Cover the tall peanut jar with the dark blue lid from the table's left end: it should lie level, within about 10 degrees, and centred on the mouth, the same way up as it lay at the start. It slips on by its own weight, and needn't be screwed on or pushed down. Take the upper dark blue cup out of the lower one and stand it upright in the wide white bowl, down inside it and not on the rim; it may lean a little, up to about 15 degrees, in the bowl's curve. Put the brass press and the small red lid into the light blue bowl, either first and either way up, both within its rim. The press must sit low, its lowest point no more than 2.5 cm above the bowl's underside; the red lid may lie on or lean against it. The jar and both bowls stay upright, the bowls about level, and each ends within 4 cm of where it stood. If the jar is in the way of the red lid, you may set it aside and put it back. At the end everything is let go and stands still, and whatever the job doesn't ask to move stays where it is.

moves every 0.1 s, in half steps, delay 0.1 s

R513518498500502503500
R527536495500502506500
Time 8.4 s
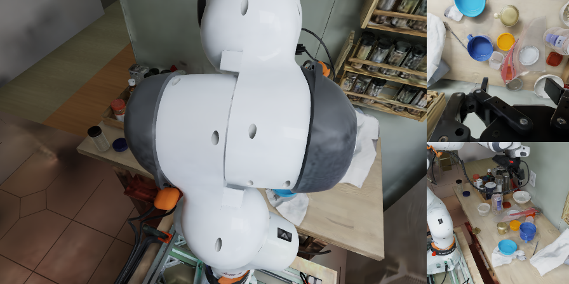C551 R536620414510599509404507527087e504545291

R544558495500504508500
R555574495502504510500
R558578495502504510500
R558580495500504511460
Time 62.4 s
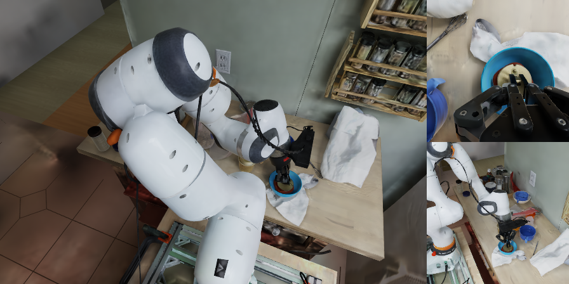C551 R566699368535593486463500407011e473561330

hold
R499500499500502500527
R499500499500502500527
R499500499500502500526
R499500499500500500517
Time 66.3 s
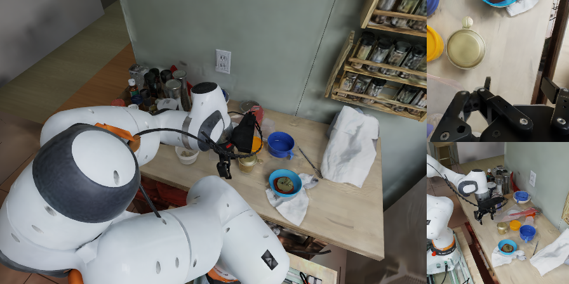C551 R514687372525597493480498402079e455568280

R415494507500494503500
R434496505
R429496507499496501500
R428496508499496501500
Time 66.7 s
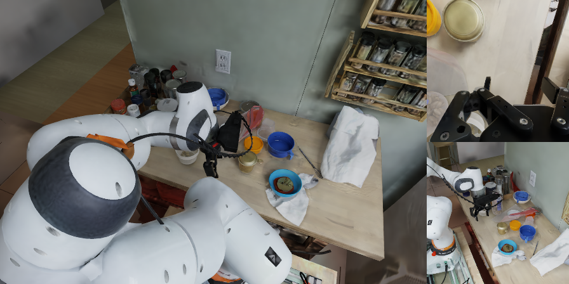C551 R502687373522597494483498402079e456568276

R417496511499494501500
R434496511
R428496511499494501500
R424498512499494504500
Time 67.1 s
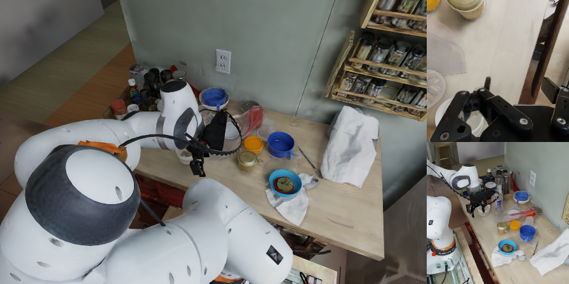C551 R490687375521598495487498401079e456569273

R413498515499494504500
R431500514
R427500515499496504500e506490514
R422502517497494506500
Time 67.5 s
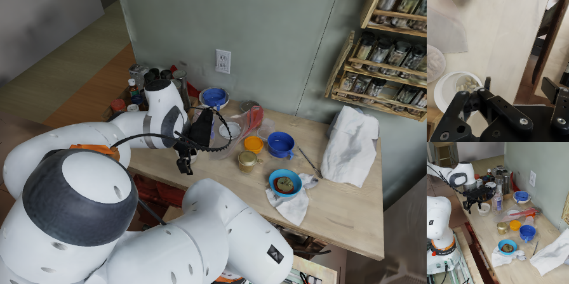C551 R480687377520598497490499401079e456569272

R410502521497494509500
R427500518497496506500
R427500524497496506500
R424502529497494506500
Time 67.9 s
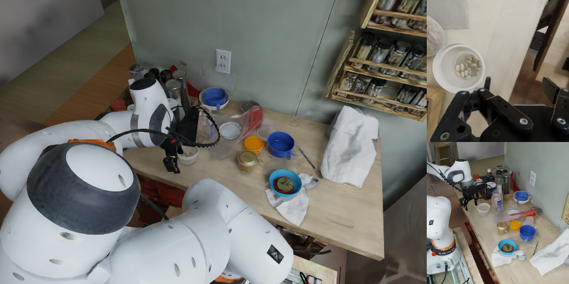C551 R468687378517599497494499400079e457568273

R416502535499494507500
R434502534497496506500
R433500538499496507500e495488551
R429500542499496507500e495488557
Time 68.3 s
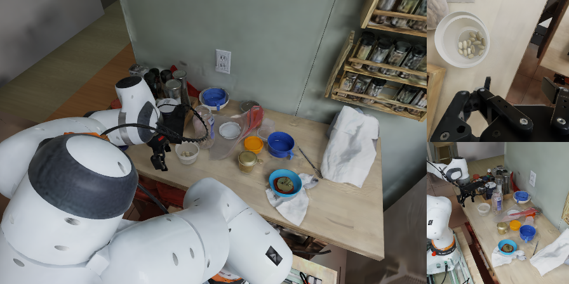C551 R457687381515599498498499400079e456568276

R416500547499496507500
R433500543499496504500
R433498549500496506500
R432498553500494506500
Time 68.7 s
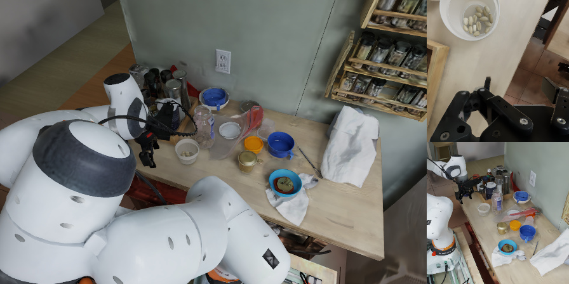C551 R446688385512599498501498400079e454568281

R422498558500494506500
R439496549499496504500
R437496553499496504500
R433496558499496504500
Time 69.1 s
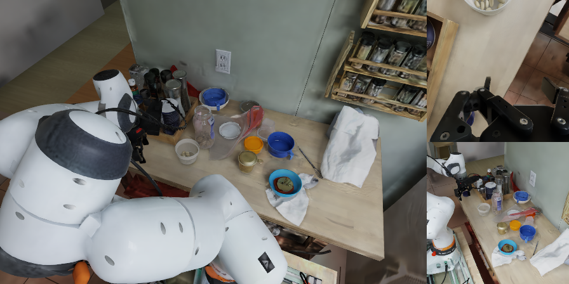C551 R435688390510600499504499400079e452569286

R425496563499494504500
R441496555
R443496559499496504500e481518557
R442498563500494503500e477524558
